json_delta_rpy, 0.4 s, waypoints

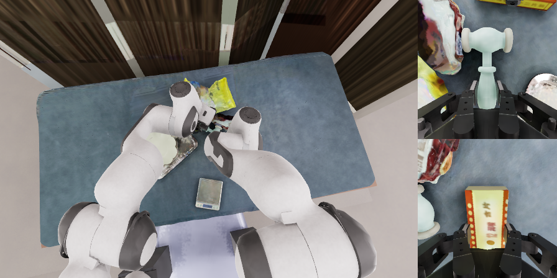R 480 -233 25, -13 14 -98, -72 -69 0, 45. L 612 -131 26, -12 -15 -98, -79 61 0, 27. Camera 322 -104 1009, 22 -5 -97, -20 -98 0

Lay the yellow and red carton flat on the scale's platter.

{"right": {"position": {"x": -65.8, "y": 55.7, "z": 75.6}, "rotation": {"roll": 0.2, "pitch": -0.7, "yaw": -11.0}, "grip": 0.06}, "left": {"position": {"x": -0.3, "y": 0.1, "z": 0.7}, "grip": 0.00}}
